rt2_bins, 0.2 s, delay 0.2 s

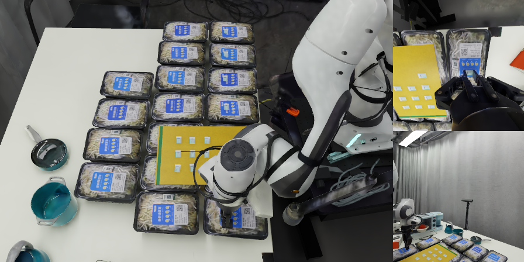R 416 326 91, -1 -1 -100, 2 100 -1, 25. Camera 485 667 1036, 2 -54 -84, -100 -4 0

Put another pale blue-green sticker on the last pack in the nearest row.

0 128 128 133 128 127 128 136
